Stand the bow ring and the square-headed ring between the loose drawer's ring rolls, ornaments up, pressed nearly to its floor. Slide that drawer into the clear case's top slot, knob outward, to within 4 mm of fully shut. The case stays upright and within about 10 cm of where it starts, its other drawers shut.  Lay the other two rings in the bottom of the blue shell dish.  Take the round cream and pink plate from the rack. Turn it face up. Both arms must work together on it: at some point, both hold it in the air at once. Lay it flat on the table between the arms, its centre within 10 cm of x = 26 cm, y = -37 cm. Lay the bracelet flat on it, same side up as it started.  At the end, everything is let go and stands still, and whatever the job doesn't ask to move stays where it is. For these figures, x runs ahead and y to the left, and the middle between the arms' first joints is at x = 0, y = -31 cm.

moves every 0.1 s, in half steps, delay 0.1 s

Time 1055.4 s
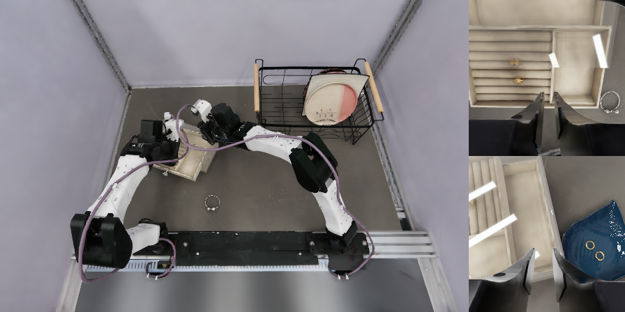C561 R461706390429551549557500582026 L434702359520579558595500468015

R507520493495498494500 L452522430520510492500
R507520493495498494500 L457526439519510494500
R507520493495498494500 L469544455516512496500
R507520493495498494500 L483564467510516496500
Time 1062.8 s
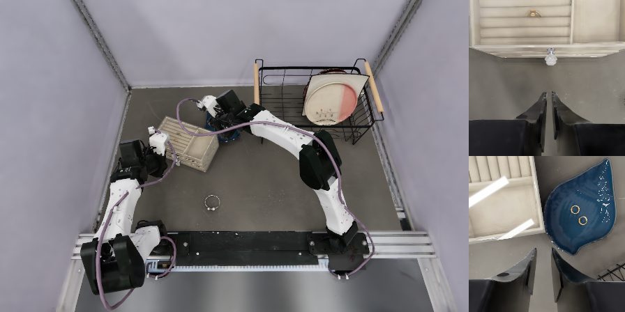C561 R478704390446574540554495584022 L427708359526569568593501463009

R516350526527496521500 L500512492
R544358527525494509500 L502508496
R566386524520494498500 L500506497
R581426517512494486500
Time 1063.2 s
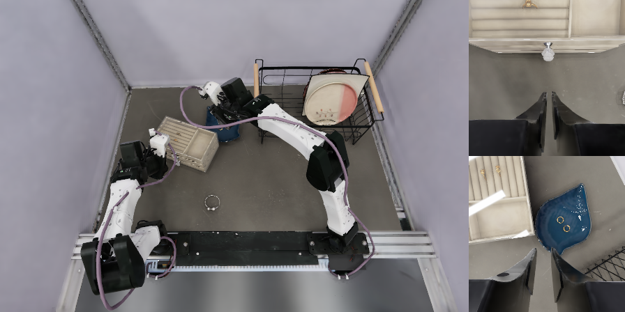C561 R481684396440564548554488584022 L428710357527571566593500463009

R589458508504494478500
R588470503501492475500 L500498503
R590468504501492475500 L498496504
R592466505502492476500 L498496504
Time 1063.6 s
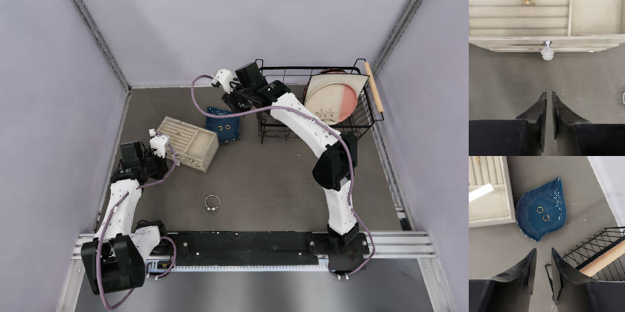C561 R493679399445568549552481584022 L428710357527571565593499463009

R590470504502492476500 L498496504
R593474504504492475500 L500496503
R593474504504490475500 L500496503
R595474505505490473500 L498496504
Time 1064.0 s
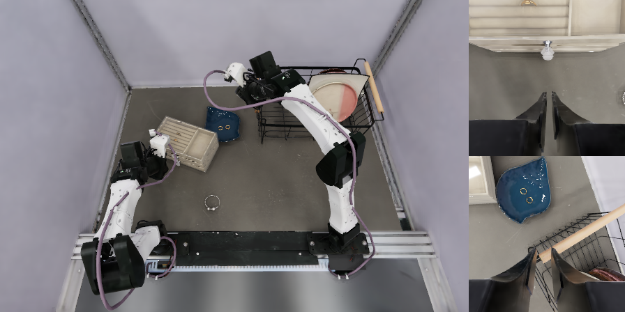C561 R507675403452573549548474584022 L428710357527571565593499463009

R596474507505492473500 L500498503
R596480509505492473500 L500498503
R596486509504492472500 L500498503
R599492512505492470500 L500498503
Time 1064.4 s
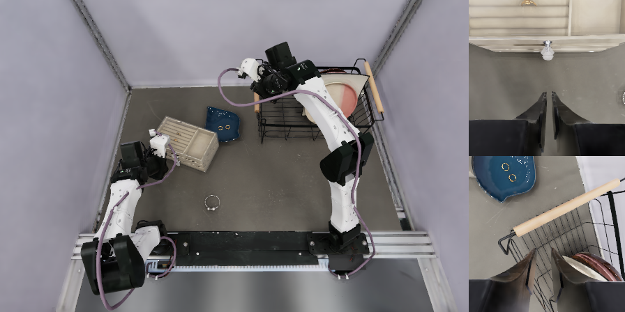C561 R521672406459576550542467585022 L428710357527571565593500463009

R598496515505494470500 L500498503
R598502518505494470500
R598500518505494470500
R597500519505494470500
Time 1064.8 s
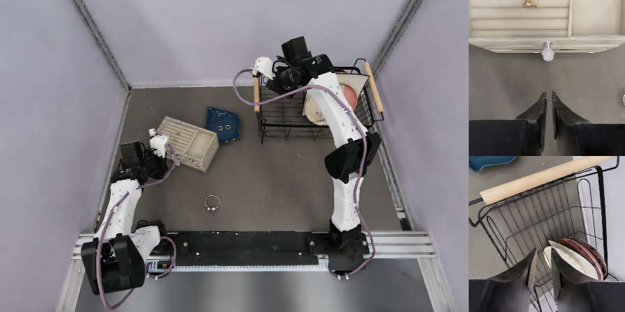C561 R535671410467579551536460585022 L428710357527570566593500463009

R597500519507494469500
R595502521507494469500
R594504522507494469500
R597508522504494469500
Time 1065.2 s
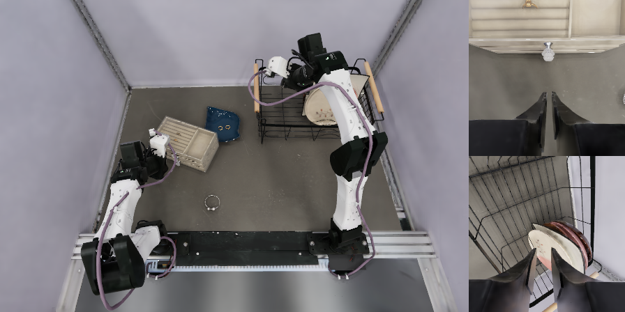C561 R552671415477581554527452583022 L428710357527570566593500463009

R569510513501494477500
R567514514501494477500
R570520517500494476500
R583524522501494472500
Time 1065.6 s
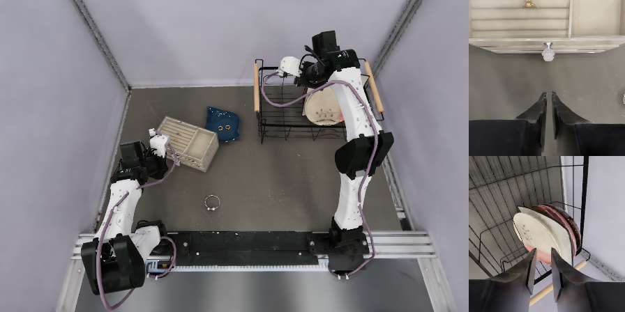C561 R562670417483581556521447582022 L428710357527570566593500463009

R569524518499498479500
R570532523501498477500
R563530527501496477500
R565536529501496477500
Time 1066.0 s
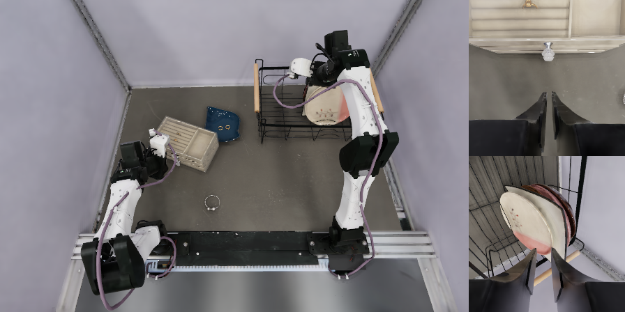C561 R573671420490581557515444582022 L428710357527570566593500463009

R560528526501498480500
R553534525501498483500
R540538523499498484500
R534544523498498486500
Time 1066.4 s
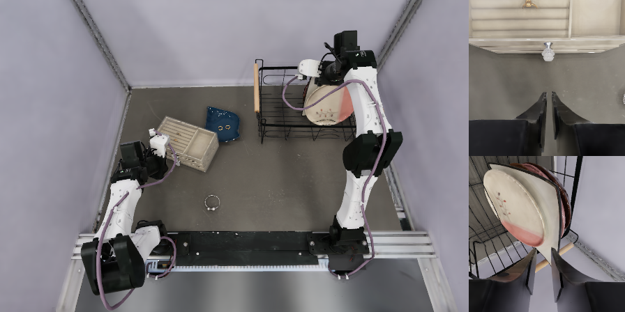C561 R582671423495580559509441580022 L428710357527570566593500463009

R532536520498498489500
R529534520498500489500
R525536515498500491500
R522540515495502491500
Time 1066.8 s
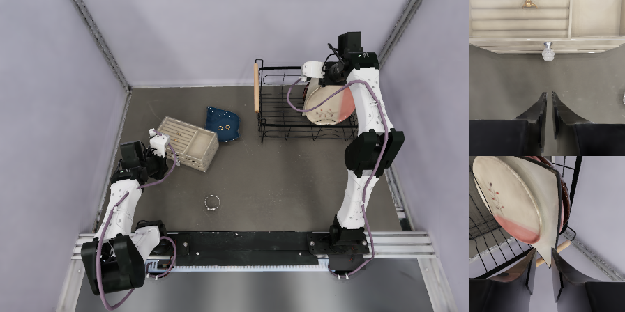C561 R586672424498579561505439579022 L428710357527570566593500463009

R521544514495502491500
R522540515496502493500
R519540515495502494500
R514540512493502495500
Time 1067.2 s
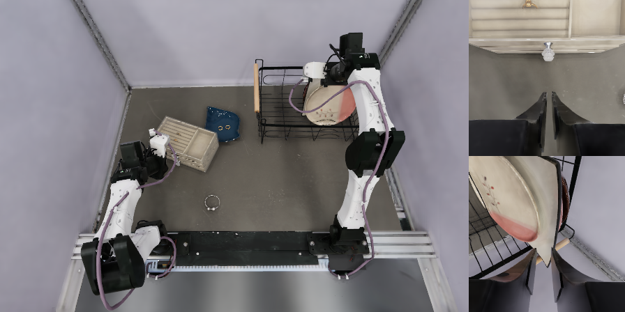C561 R588673425500579561503439579022 L428710357527570566593500463009

R508540509494502497500
R505538509494502497500
R505538509494502497500
R504536507494502497500
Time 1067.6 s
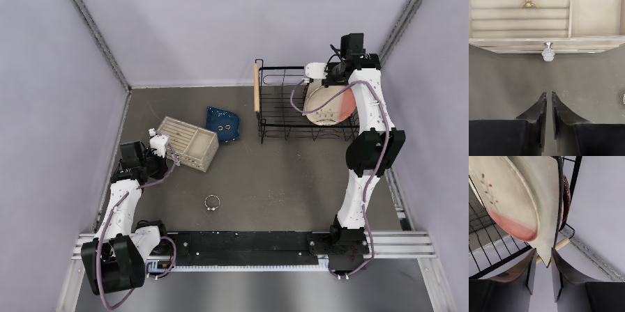C561 R589673426500579561503439579022 L428710357527570566593500463009

R504532507493502498500
R503528506493502498500
R501518501
hold
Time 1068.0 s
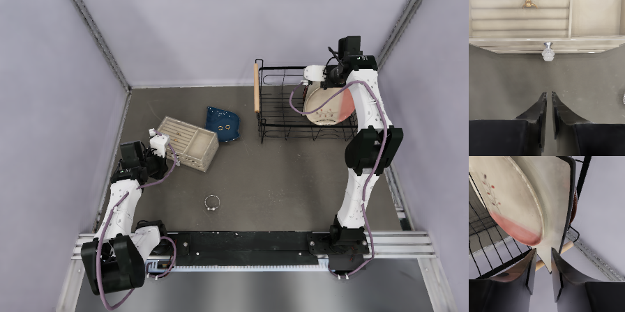C561 R590678427502581559503441581022 L428710357527570566593500463009

R499488496
R499488496
R497488497
R497488497
R497488497
R499488496
R500488497
R500488497
R499488499
R499490499
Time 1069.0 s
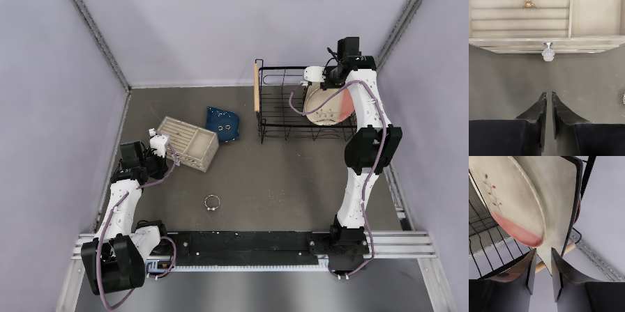C561 R590679427502581558503442581022 L428710357527570566593500463009

R499492499
R500496497
R499496499
R499496499
R499496499
R499496499
R499500501
R498504504
R500516511503502500500
R499526520
R499528520
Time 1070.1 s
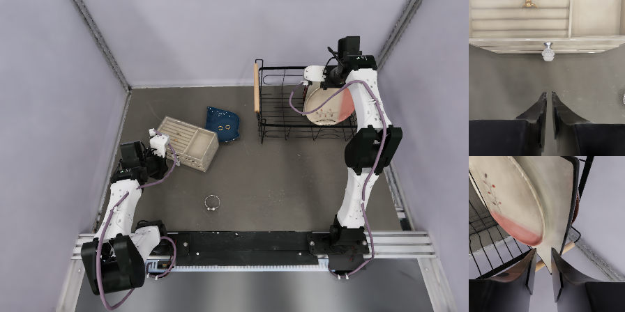C561 R590678427502581559503441581022 L428710357527570566593500463009

R501534521
R502542523
R502546523
R500550524
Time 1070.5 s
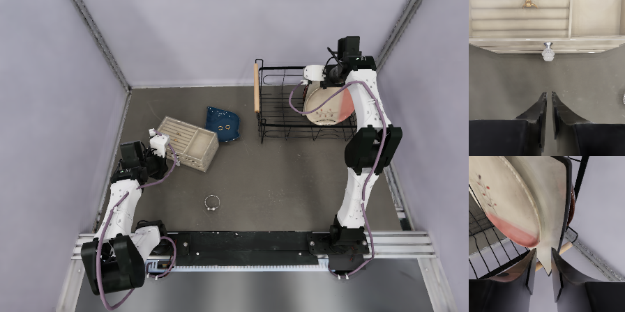C561 R590678428502579561503439579022 L428710357527570566593500463009

R502558526
R502560523
R502564523493502501495
R500570524493502501495
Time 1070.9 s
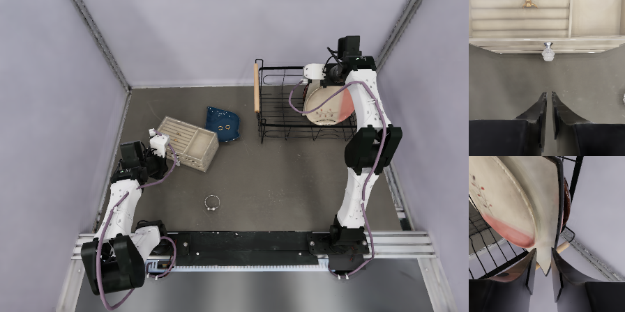C561 R590677430502578563503437578021 L428710357527570566593500463009

R500572524493502501500
R501572521492502500500
R501568518490502501500
R502564517490502501500
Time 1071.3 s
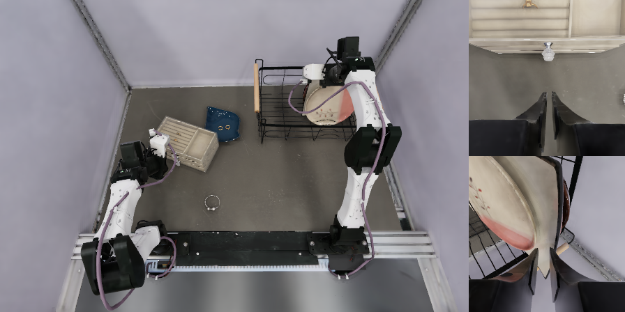C561 R590678431502578563503437578017 L428710357526570566593500463009

R501562516490502501500
R501560516492502500500
R499552514493502501500
R501534510
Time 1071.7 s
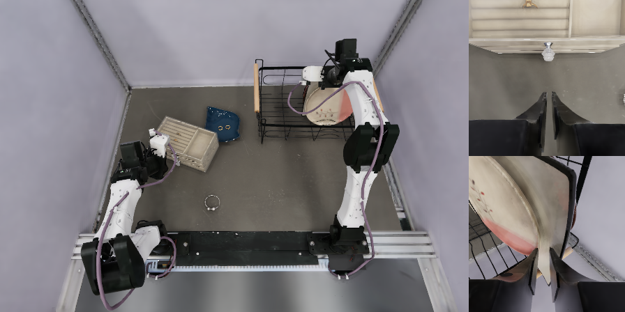C561 R590684432502580560503439580017 L428710357526570566593500463009

R501512507
R500496506
R498492504
R498492504
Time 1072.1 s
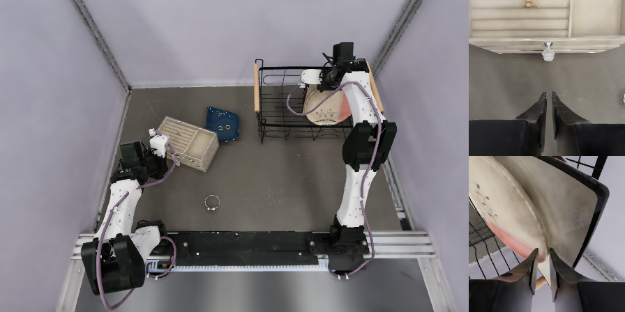C561 R590687432503581558504442581017 L428710357526570566593500463009

R498492504
R498492504
R498490504
R498492507503500500492
R500494508503500500492
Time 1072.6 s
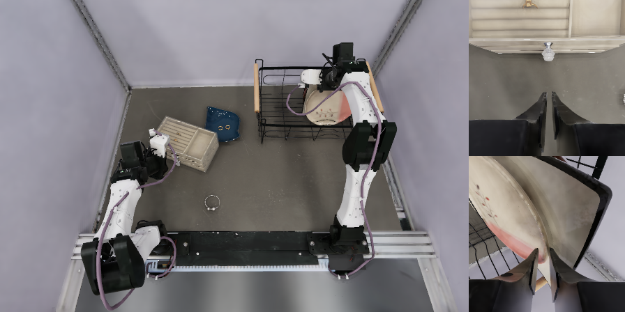C561 R590688432503581559504441581015 L428710357526570566593500463009

R501496507503500500486
R501500501499500499492
R500500503499500499495
R499500501499500499495
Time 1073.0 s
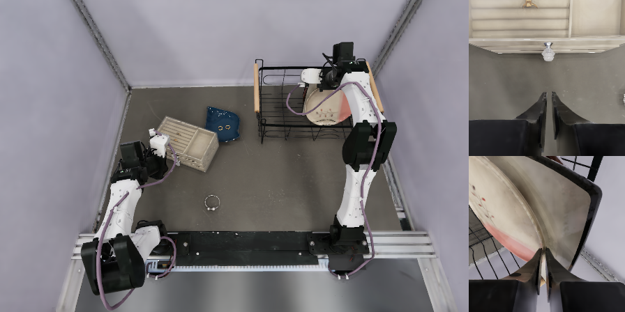C561 R590687433503580560504440580006 L428710357526570566593500463009

R501500501500500500495
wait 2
R499496501
R500492500
R500480497
R500468494
R499454490
R499442487
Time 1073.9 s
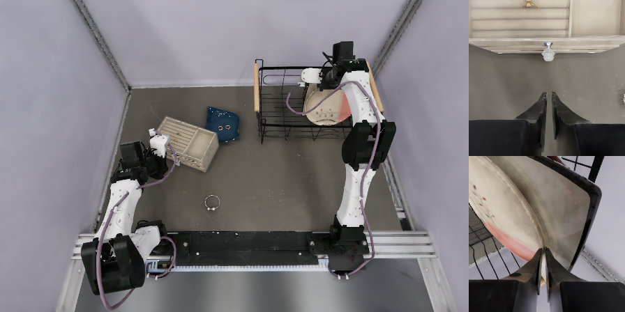C561 R590687433503581559504441581006 L428710357526570566593500463009

R501430486
R502422485
R502424487508500500496
R499428490510500499496
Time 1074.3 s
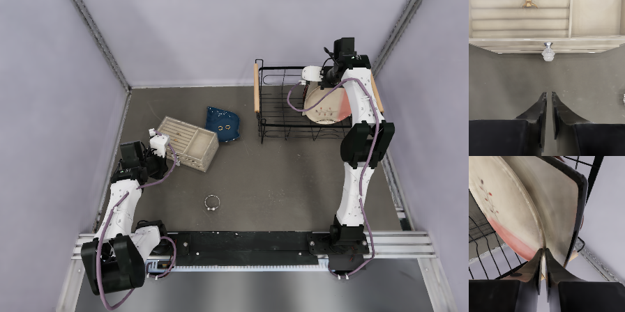C561 R590684432503583556504444582005 L428710357526570566593500463009

R499444490507500499496
R500458489
R502466490
R503466489
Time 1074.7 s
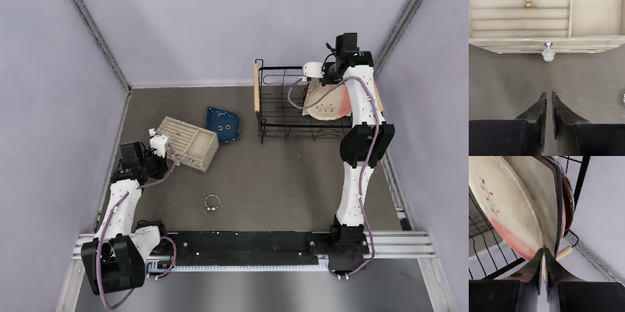C561 R590680432503582557504442582005 L428710357526570566593500463009

R502462490507500499496
R503460492507500499496
R502460493508500500496
R502460493508500500496
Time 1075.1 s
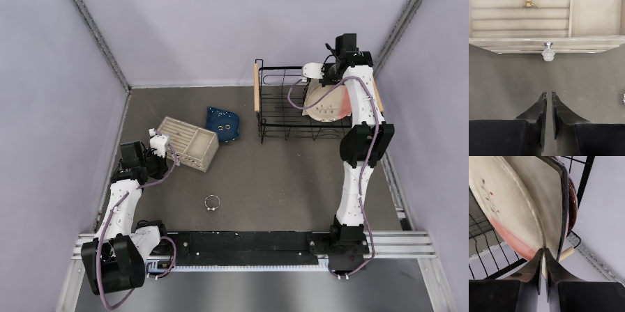C561 R590681431503582556504443582005 L428710357526570566593500463009

R500464494508500500496
R500466494507500499496
R500466494507500499496
R500468494507500499496
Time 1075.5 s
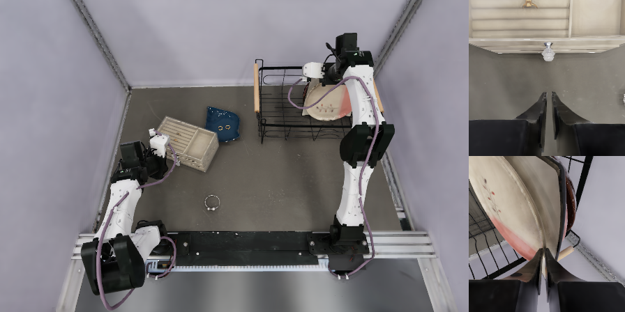C561 R590680431503582557504443582005 L428710357526570566593500463009

R500474497
R501486499
hold
R500512503
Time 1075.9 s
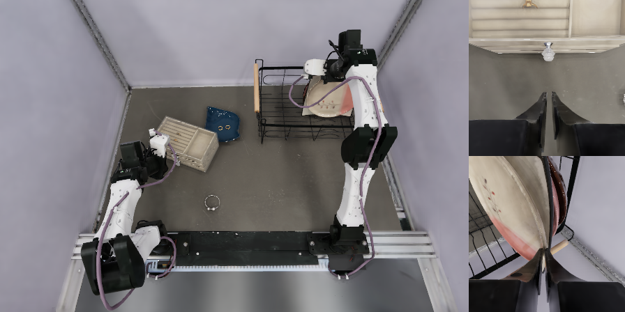C561 R590675430503580560504440580005 L428710357526570566593500463009

R498514504
R498514504
R500506500500500500496 L508498500500500497500
R500498497503500500496 L518498499500498494500
R499478487511500500496 L544496497501496486500
R499456479521500499496 L567494496499494479500
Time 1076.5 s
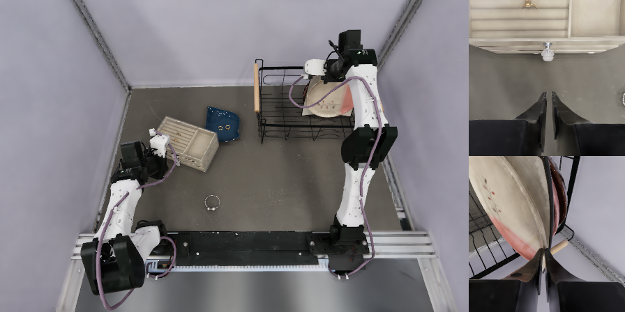C561 R590675430503580560504440580005 L429710357527570566593499463009

R498426472530500500496 L584494496500490470500
R500400473537500499496 L588492498500486467500
R499398482540500499496 L583492502501484466500
R498410483534500498496 L585490503501482466500
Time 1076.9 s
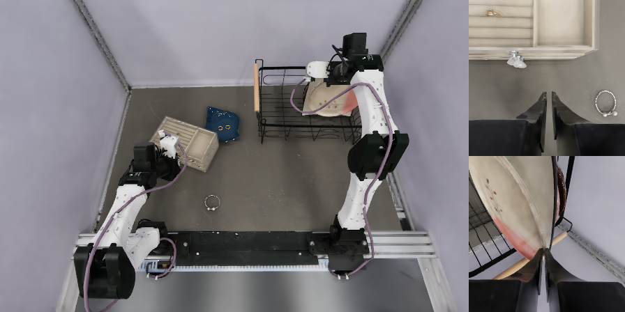C561 R590667423503575566504434575005 L442710355535568565592489462009

R498428480526500498496 L586488508503480465500
R497440479520500498496 L587486509504478463500
R497442473514500498496 L590484512504478461500
R496440469511500498496 L589480516504476461500
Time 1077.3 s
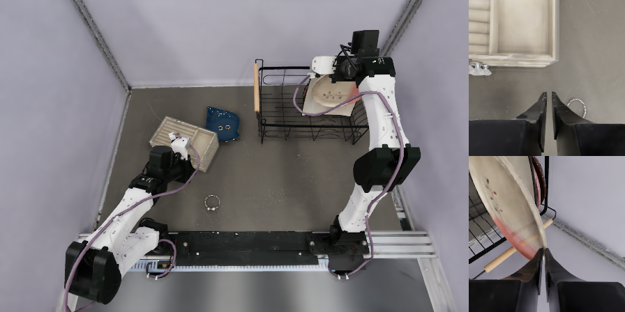C561 R590655418503567575504425566005 L456710353543563565590475465009

R496436463509500498496 L591478519506476459500
R497452473 L563482521504478469500
R498446469 L563484518504478469500
R498440466 L567480520506478468500
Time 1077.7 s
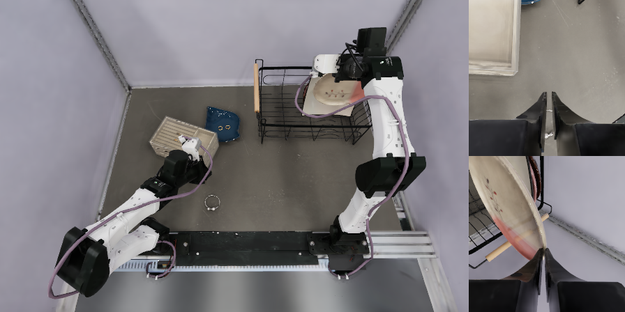C561 R589648413502565576504424565005 L469710352548557567587462469009

R499434457 L586482516506480462500
R500446467 L567486514504484469500
R500452459 L566480521507480466505
R500460453 L573474523507480463505
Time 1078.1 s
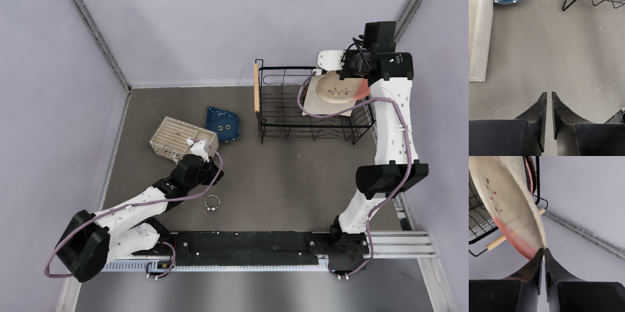C561 R589640407502564577504423563005 L480710352552552568583452474009

R498462448 L590476518507480461500
R499468463 L569480515507484466500
R500470459 L567472520507482463500
R500476453 L573464523510480461500
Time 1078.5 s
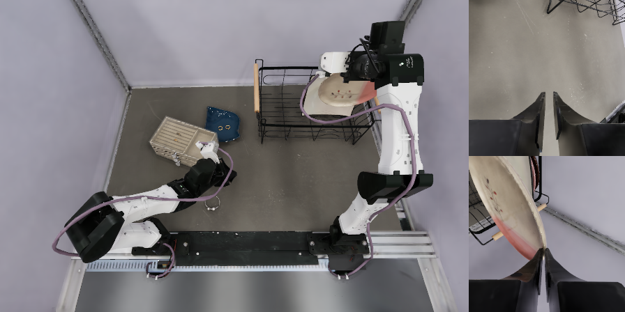C561 R589635399502564577503423564005 L491711352554546570578442477013

R501482445 L590468518507480458500
R500494462 L573468514508486465500
R500512467494506500496 L576452523510482458500
R501526475492508500496 L585436530512480454500
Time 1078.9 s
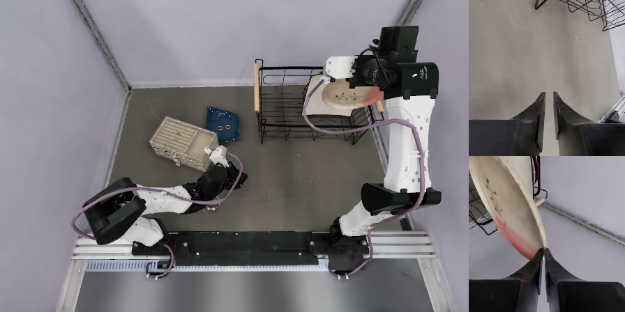C561 R588628389502561579503421561005 L501714350555542572574435481013

R501540475487510501496 L604440527510482449500
R502538485490510501496 L581448520509486459500
R503534486490514501496 L577448521509484456505
R506536492491516502496 L580444522510482455505
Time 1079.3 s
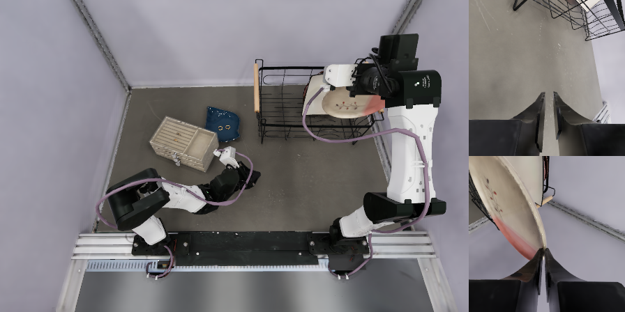C561 R588631383503564577504423564005 L512713351557533575565426483013

R506544492489520502496 L601448518509482451500
R507556493484522504496 L608454514506484451500
R510558496483526502496 L604452515506482448500
R510560499483528502496 L600450517506482448500
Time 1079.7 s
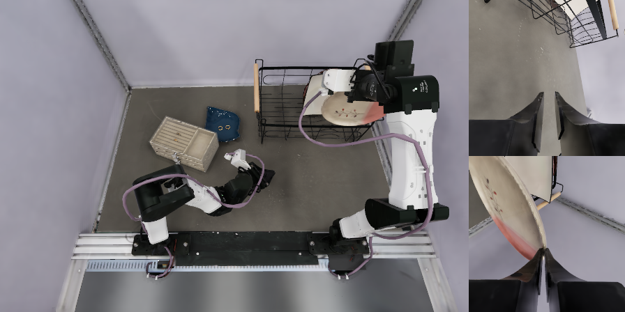C561 R588634379507567574510426566005 L526712352558523578554417485017

R513562499482530501496 L597452514506482448500
R513564496480530502496 L597456511505482449500
R514564495480530502496 L596458509503482451500
R513554499483524499496 L565462508502486460500
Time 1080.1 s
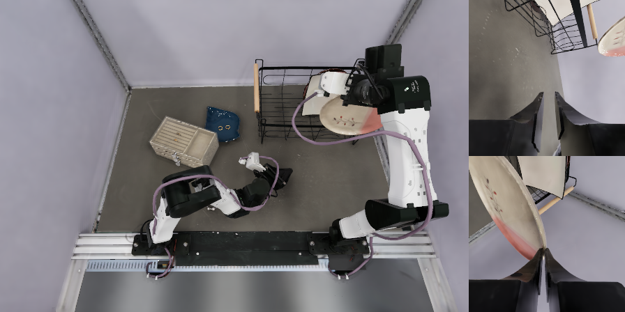C561 R588640377512572569518430569005 L542711353557511582539409485017

R511558498483524499496 L562466505502486460506
R511560498480524499496 L566470507502486460506
R512566495479526501496 L588472506502486458500
R511554498482522498496 L565482500500490467500
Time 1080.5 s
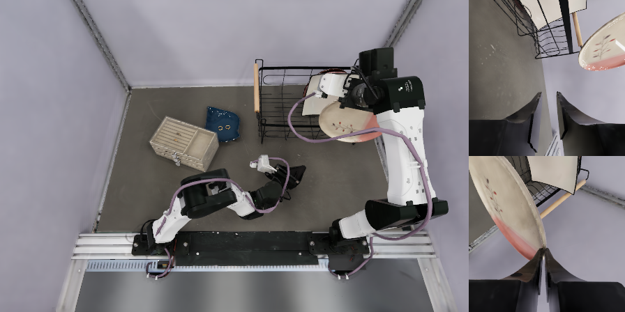C561 R588644375516575564525434571005 L554708354553502585525404486022

R511556498480522496496 L561482498500490467500
R510554499480520496496 L561480501500490467500
R510556499480520496496 L571478503501490463500
R511556500479518495496 L560490497500492470500
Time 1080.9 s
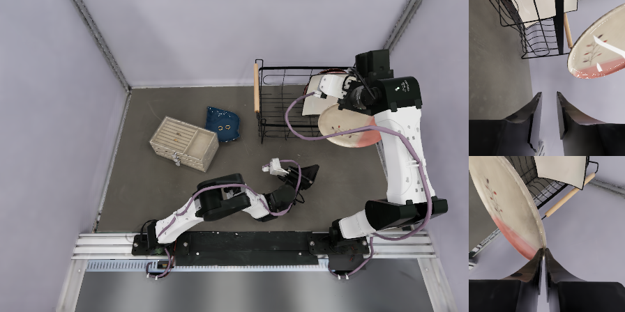C561 R589647374518577561532436570005 L565707354550494587512402486022

R510552502480514494496 L546492493500492476500
R510548505480512494496 L538490497499492479500
R510548505482510492496 L534486498499494479500
R508546506482510492496 L530490497499496482500
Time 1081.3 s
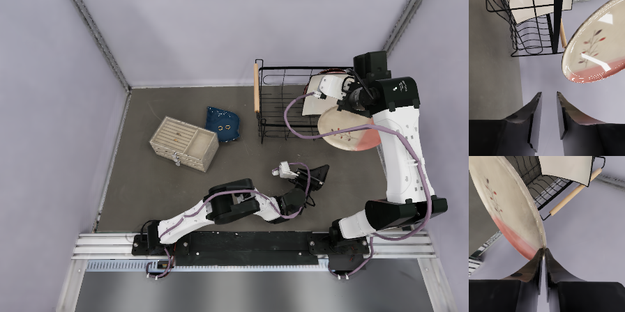C561 R589649373520578559535438570005 L573707354546489588503401486022

R508546506482510492496 L524496497499496484500
R508542506482510492496 L523496495499498487500
R510540507482508492496 L523496495499498487500
R510540507482508492496 L521496494499498487500
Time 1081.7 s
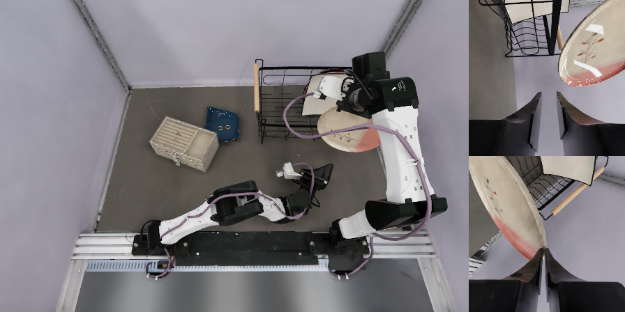C561 R589650372520579558536439570005 L576707354543486589497401486022

R510540507483508491496 L524498494499498487500
R507536507485506492496 L519502494500500492500
R504528504489504494496 L512502492
R503514500494502497496 L507502493
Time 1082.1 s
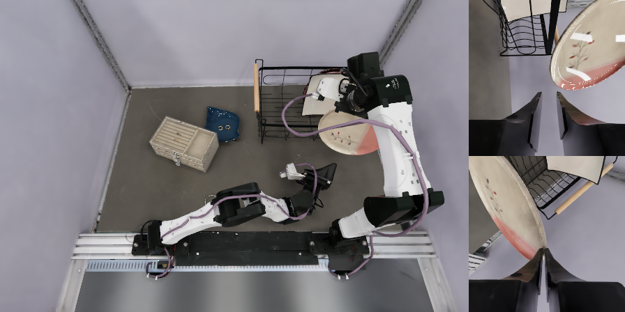C561 R590654374524581553536442573005 L579706354542485589494401486022

R503502497 L507498493
R503498497 L506498495
R502496496 L506498495
R500498497 L505500493
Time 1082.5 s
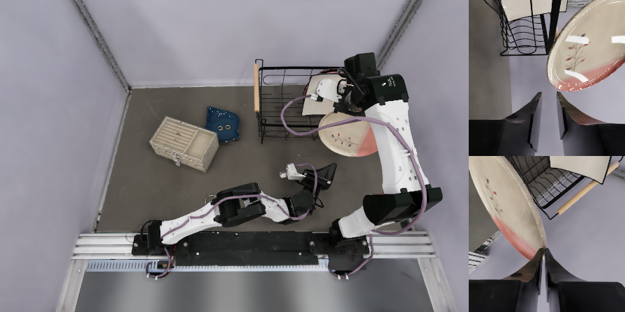C561 R590655374525582552536442573005 L579706354542485589494401486022

L505500493
L502500496
R500496497
R500496497
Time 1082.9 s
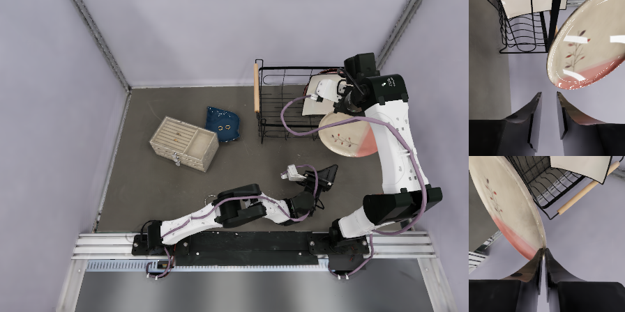C561 R590655374525582552536443574005 L580707353542484589493401486022

R500496497 L498498504
R500496497
R500496497
L501498507
L505498512
R500496497 L515498525
L521502535
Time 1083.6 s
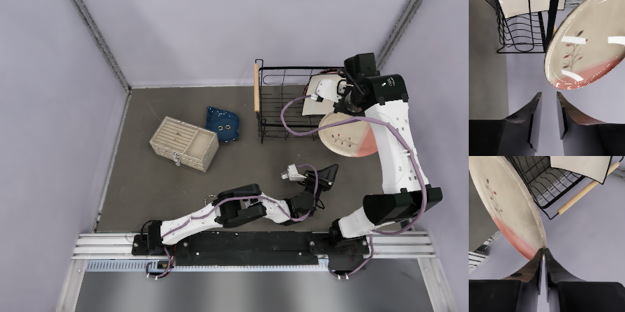C561 R590655374525582552536443573005 L580705353542483589491402486022

L527508543498500507500
L525516551498500510500
L521518546498500510500
L521520538500502511500
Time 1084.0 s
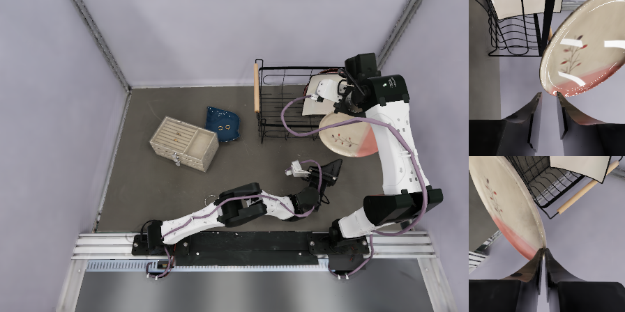C561 R590655373525582552536442573005 L583703358540482590487402485022

L520522528498504513500
L520518525498506513500
L516516520500506511500
L513514523500506508500
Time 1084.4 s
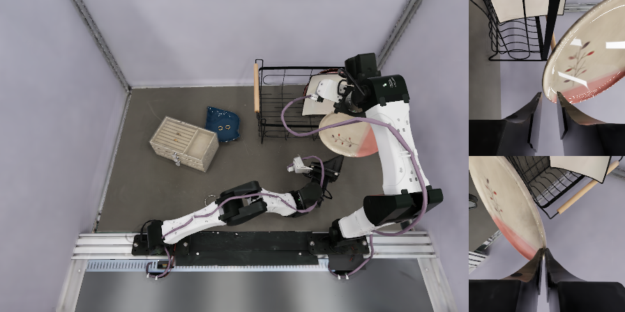C561 R590655373525582552536442573005 L585703361540482590489402486022

L512516525500504508500
L512516525500504508500
L512514522500504508500
L511512520501504510500
